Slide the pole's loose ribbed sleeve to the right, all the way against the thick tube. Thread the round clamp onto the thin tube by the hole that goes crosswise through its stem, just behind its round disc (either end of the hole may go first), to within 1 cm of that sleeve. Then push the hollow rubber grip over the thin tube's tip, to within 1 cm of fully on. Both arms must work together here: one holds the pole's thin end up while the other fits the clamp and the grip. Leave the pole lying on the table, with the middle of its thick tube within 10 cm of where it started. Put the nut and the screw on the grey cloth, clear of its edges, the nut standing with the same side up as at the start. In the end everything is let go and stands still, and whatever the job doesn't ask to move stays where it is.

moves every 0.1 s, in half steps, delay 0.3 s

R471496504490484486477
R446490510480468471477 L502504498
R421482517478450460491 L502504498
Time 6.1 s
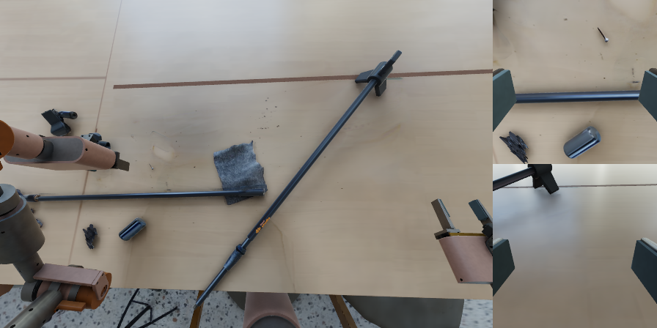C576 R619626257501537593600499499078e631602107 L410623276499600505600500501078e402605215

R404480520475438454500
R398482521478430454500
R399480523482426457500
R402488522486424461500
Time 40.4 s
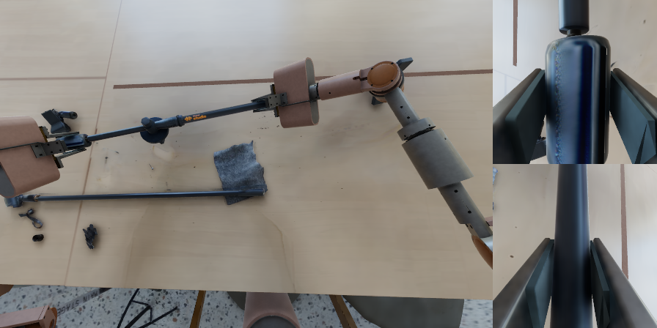C576 R500629323423562516481454587020e594583237 L388619293514584553516551415035e374607190

L506500503
L510498503
L523500507
L535502509
L543504510
L545504511
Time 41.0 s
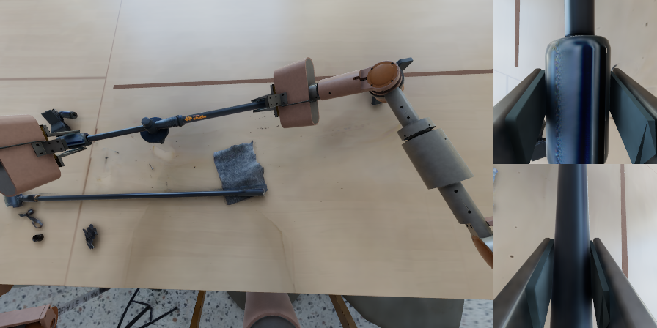C576 R500629323423562516481454587020e594583237 L389618293514584553516551416035e374607191

L533502507
L523502506
L512500502e516506504
L506500501e512504502
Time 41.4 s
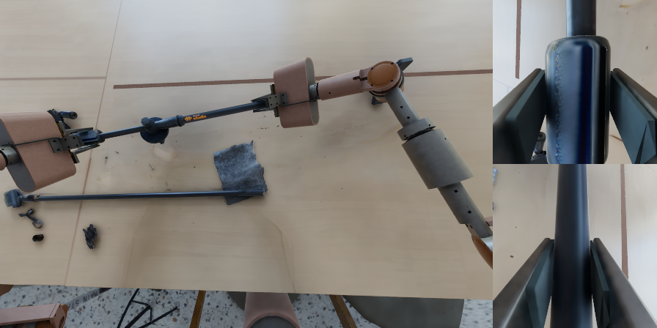C576 R500629323423562516481454587020e594583237 L396619296514584553516551416035e378608194

L504500501
hold
L504500501
L504500501
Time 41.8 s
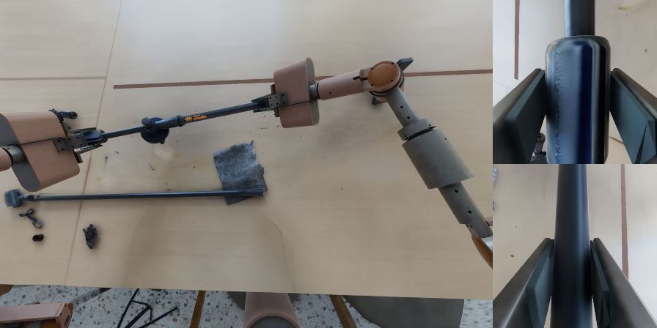C576 R501629323423562516481454587020e594583237 L397620296513584553517551415035e380609195

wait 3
L500498500500502500521
L498498500500502500521
L495472481500500498515
L485444465
L485414465
L488396474
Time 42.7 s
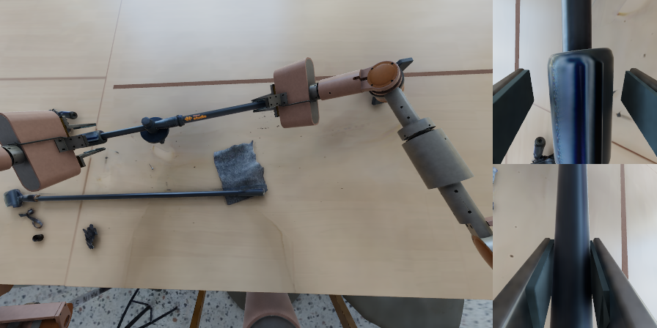C576 R500629323423562516481454587020e594583237 L399619295515584553516551415055e380608196

L474424468496492499500
L458460459490484497500e579504556
R518500490500494500490 L442510441481474489500e549514511
R533500481500488500490 L426546426476468486500e497514469
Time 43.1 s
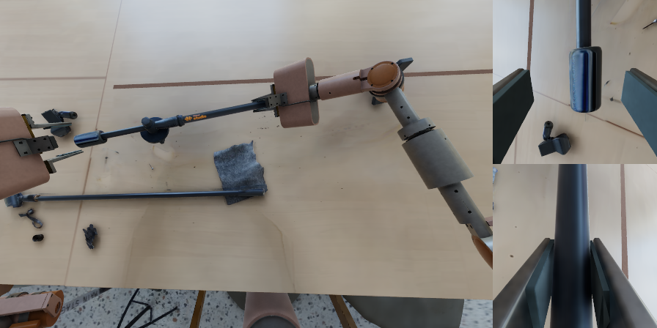C576 R500629323423562516481454587020e594583237 L396602288515584553517550415055e379605201

R547498471500482500490 L411564416473466492500
R558500464500478500490 L413566416475464492500
R560500462502478500490 L413566416475464494500
R559502458502478500490 L412566414475464494500
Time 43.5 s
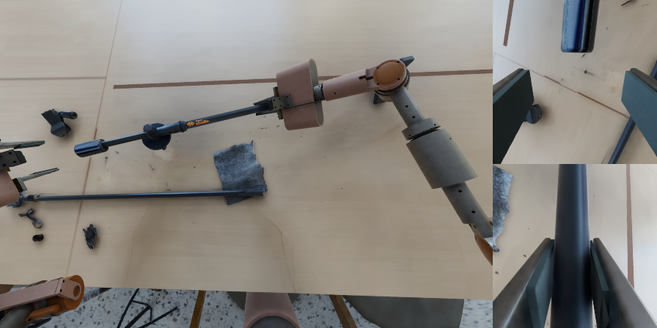C576 R502628320422562512478455587020e595583237 L387603278513588545532540414055e387607204

R555506456502478498490 L412564414474462496500
R553508453503476496490 L412566412474462496500
R548516450505478497490 L417562417476462498500
R544522452505478497490e519522483 L421558421476462500500e497508465
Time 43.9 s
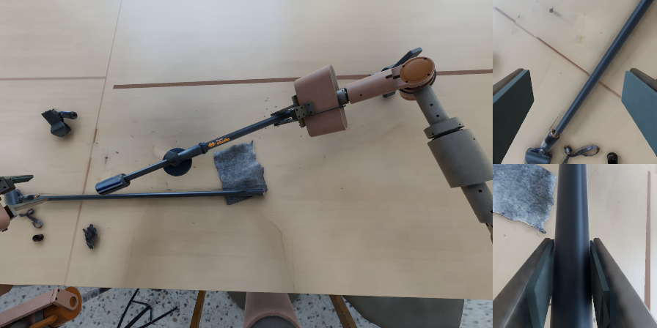C576 R515628310421561498464456582020e604586236 L368618259508595530558520421055e385611193

R534534459507482493490e511524479 L428554427475462502500e498506473
R527542468509488491490 L432552429477462503500
R521538471509490491490 L444542443481470503500
R518530472507490493490 L454532455485476504500
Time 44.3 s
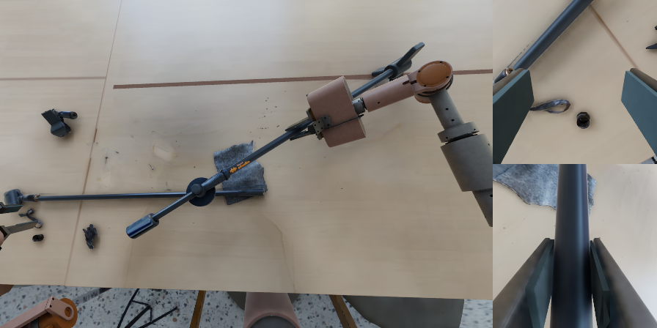C576 R525632301424564488451456575020e610589234 L352630243503599515577507437055e383612185

R518522474507490495490 L475516476492488501500
R518518474507490497490 L491504491
R518520472507488497490 L497498495
R518520474507488495490 L497498495
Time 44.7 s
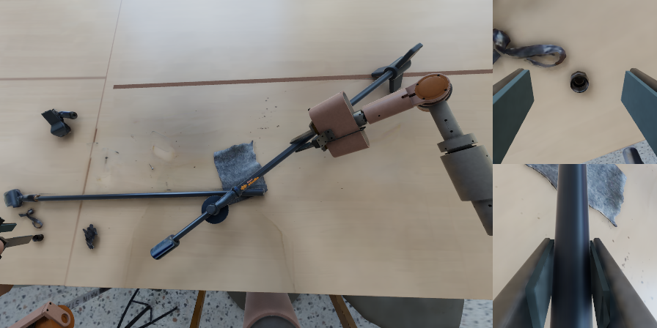C576 R528637295428568486445455570020e612593230 L343638233500600503588502453055e382613181

R518520474505488495490
R518518474505488497490
R517518478505490497490
R517518480505492497490 Le509502507
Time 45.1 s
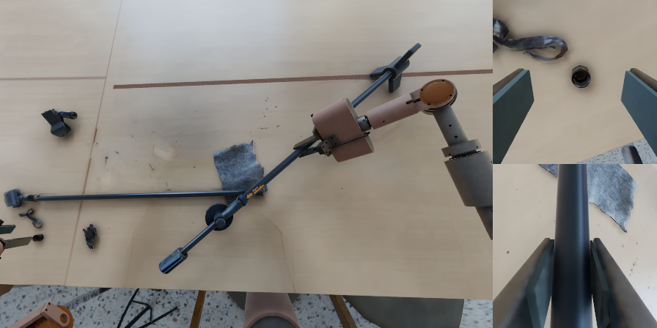C576 R531638291429569484441454566020e615595228 L342639232500600502589501454055e381613180

R509516481503496496490e498514486 Le511502508
R503516482e494514485
R496512487502498498490
R495508491
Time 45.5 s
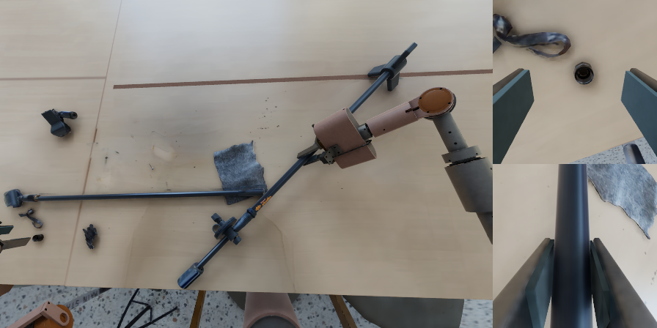C576 R534642287432571482435453561020e617596226 L341638232499600502588502453055e381613181

R499506494502498498531
R501506496502498498531
R502504498502498500520
R504506499
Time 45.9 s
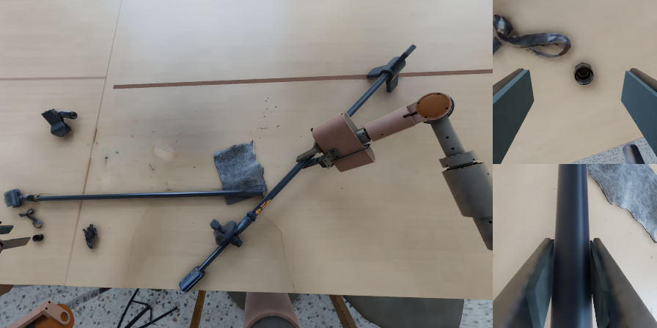C576 R533643285433572482434453559025e616598224 L341638232499600502589502454055e382613181

R504508499
R504508499
R521470493
R539432486
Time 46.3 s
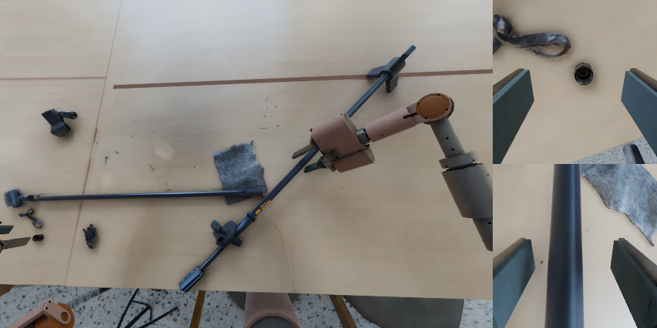C576 R533643284432571482435453559050e617599224 L341638232499600502589502454055e382613181

R549414485
R549414485
R529450492
R510486499
R502500502
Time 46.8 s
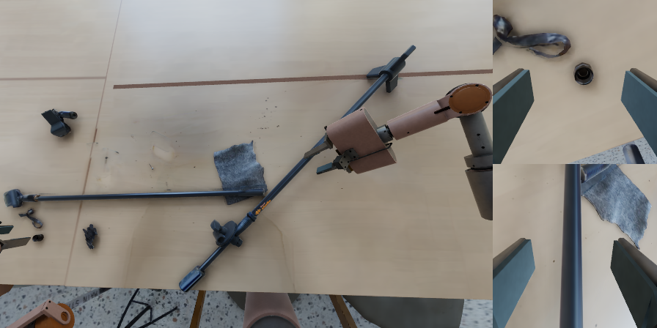C576 R539630281433572481434453559050e622598223 L341638232499600502589502454055e382613181

hold
hold
L529500508500500500482
L556502516500500500482
L585502527502500500493
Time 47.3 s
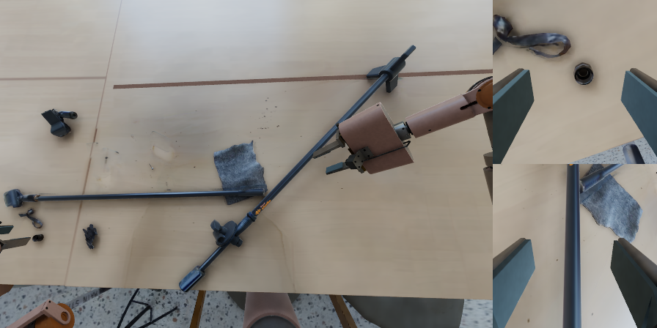C576 R542625280432571482434453559050e625598223 L341638232499600502589502454055e383613182

L599502531
L606504532
L606504532
L609502530
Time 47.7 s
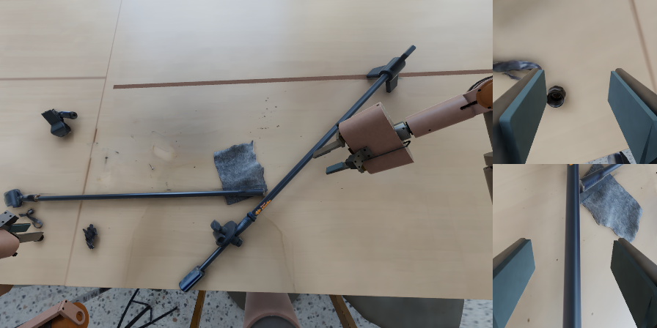C576 R542625280432571482434453559050e625598223 L353639235499600502589502455038e390615183

L608502532
L606502532
L606502532
L609502530
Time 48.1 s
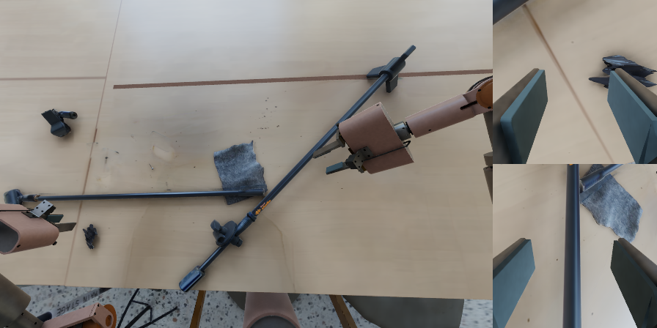C576 R542625280432571482434453559050e625598223 L372639241499600502589502455038e401618186

L609502530
L609502530
L606502532e531498511
L608504532e519496511
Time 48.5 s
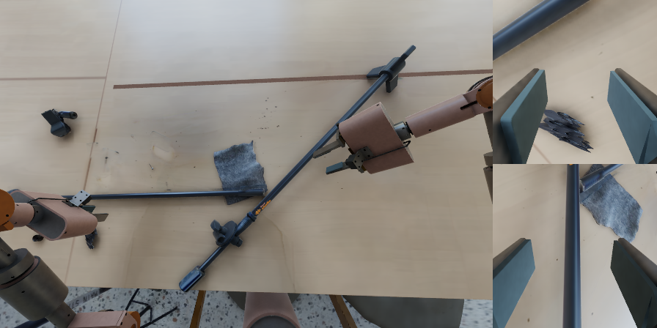C576 R542625280432571482434453559050e625598223 L393640247499600502589502455038e414619189

L605504530
L605502530
L607502530e523490524
L609502530e510490528
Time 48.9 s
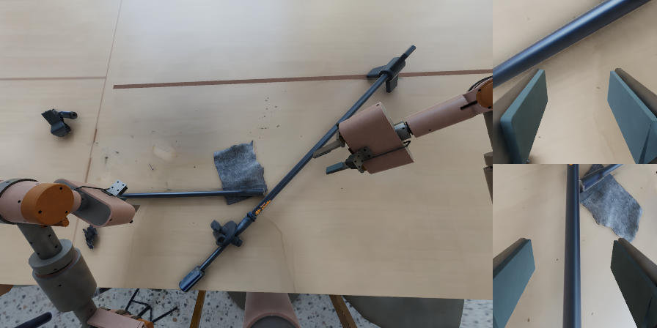C576 R542625280432571482434453559050e625598223 L417640254499600502589502455038e423618192

L605502530
L605502530
L607500530e525480538
L607500530e514478544
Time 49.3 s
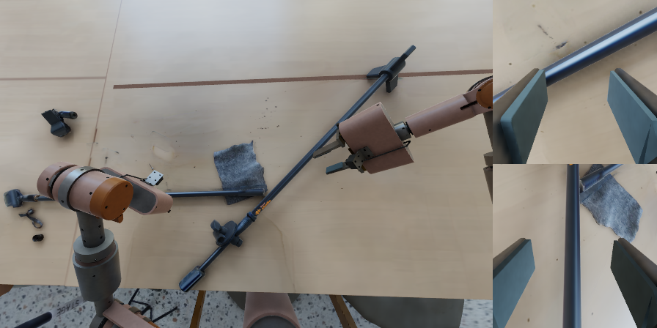C576 R542625280432571482434453559050e625598223 L438641260499600502589502455038e430616196

L602502531
L601502531
L607500530e518466553
L607500530e500460567
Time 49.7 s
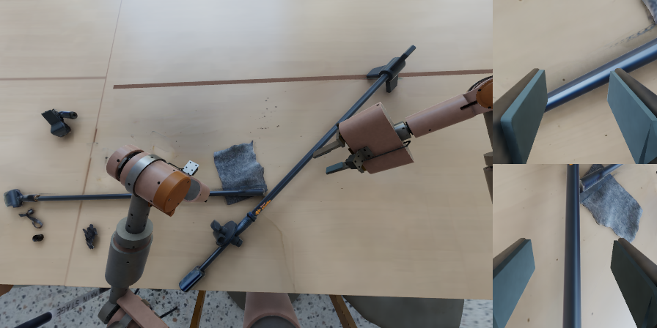C576 R542625280432571482434453559050e625598223 L457642266500600502589501455038e435612202

L602502531
L601502531
L601502529e501430585
L602500531e500412595
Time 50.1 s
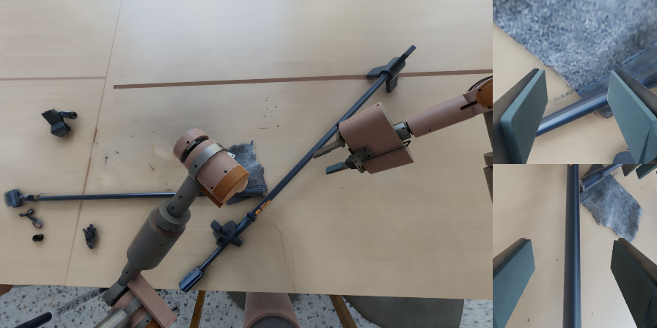C576 R542625280432571482434453559050e625598223 L482642273500600502589501455038e440604213

L598500535
L596500534
L594498532503502496500
L549496525
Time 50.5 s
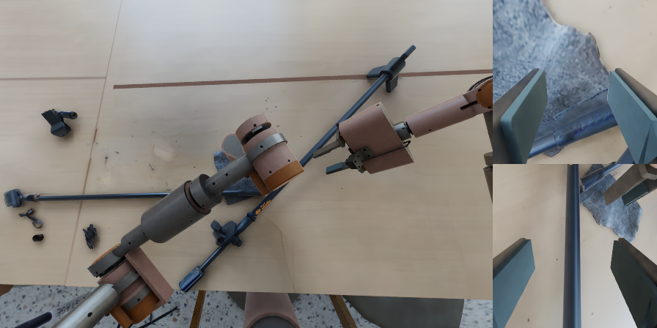C576 R542625280432571482434453559050e625598223 L501642278501600502589500455038e441593227

L506496513e503462519
hold
hold
hold
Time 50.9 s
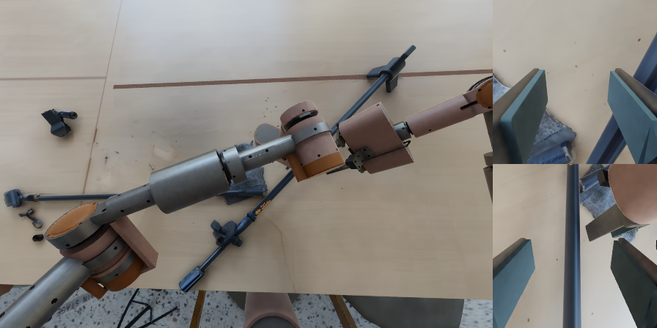C576 R542625280432571482434453559050e625598223 L519642283503600503589499454038e445569243

hold
L464488499500500500512
L430476498500500502512
L391472496e404552494
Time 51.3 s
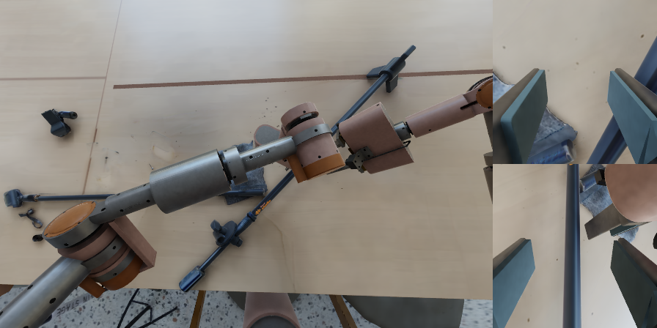C576 R542625280432571482434453559050e625598223 L519642283502600503589499454038e443569244

L374470489e392568480
L364484476
L363496468
L362500463e392566450
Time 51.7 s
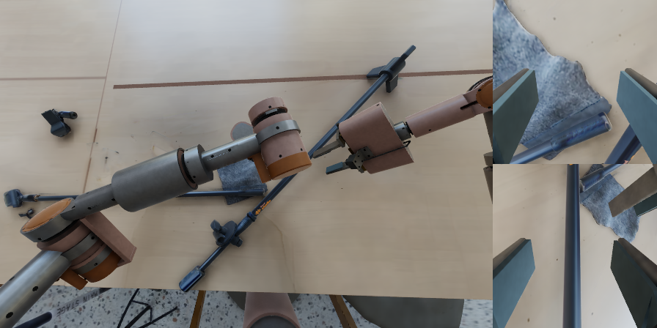C576 R542625280432571482434453559050e625598223 L503637282501600503589500454049e430574244

L360502463e403570435
L362504461
L362502461
L360500463e394522438
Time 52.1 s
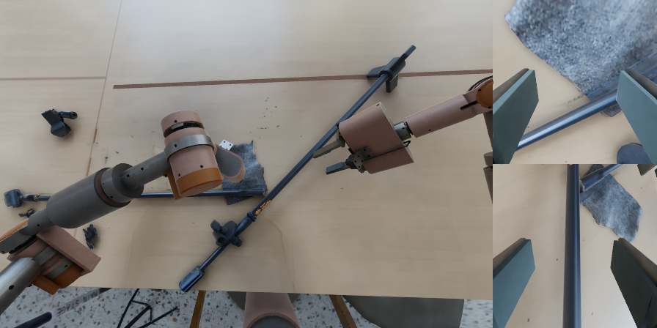C576 R542625280432571482434453559050e625598223 L475636276501600503588500453049e406585237

L362500463e397516432
L362502461498498502500
L360502461
L360502461
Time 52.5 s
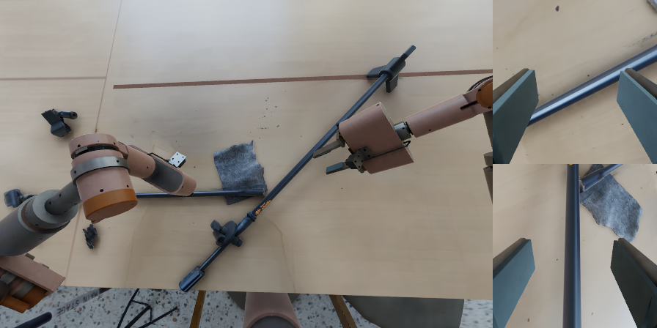C576 R542625280432571482434453559050e625598223 L448636269502600503589500454049e384591224

L360500463
L358500463
L360500461e405456405
L358500461e413450402
